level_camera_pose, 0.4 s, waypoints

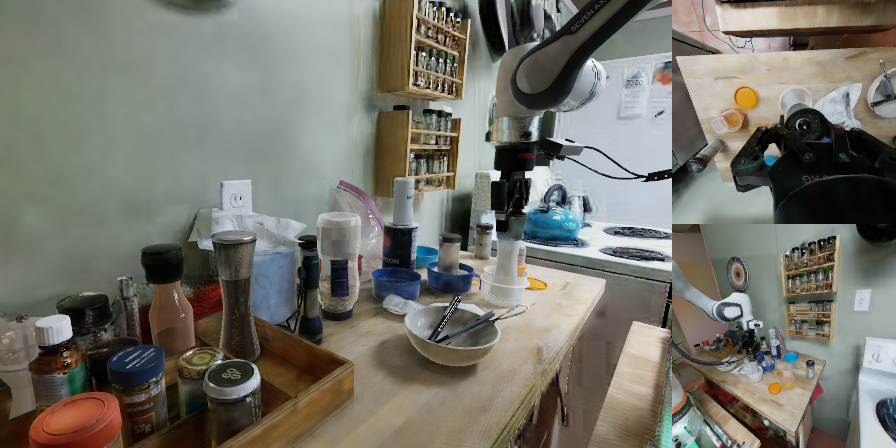R 361 152 762, 1 100 -1, -72 0 -69, 60. Camera 317, 0 19 98, 100 -1 0
R590538441501600499428500431060

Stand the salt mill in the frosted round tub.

R591539440500600500428500431020
